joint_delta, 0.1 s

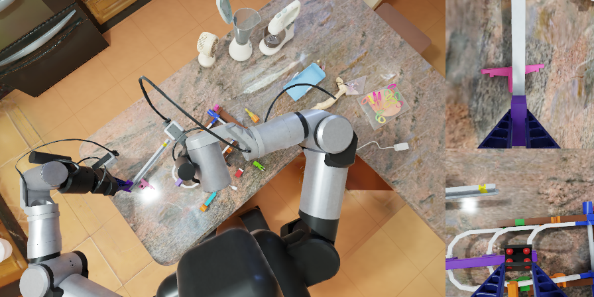R joints -107 -58 66 -115 -89 85 -26, 389 -54 220, 41 14 -90, 38 -92 3, 27. L joints -67 61 -47 -63 107 97 134, 392 239 77, -24 -45 -86, -82 -38 42, 14. Camera 223 -84 960, 15 -7 -99, -43 -90 0

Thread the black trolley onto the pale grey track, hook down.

R523509523485569464504473 L481512455499529481505486
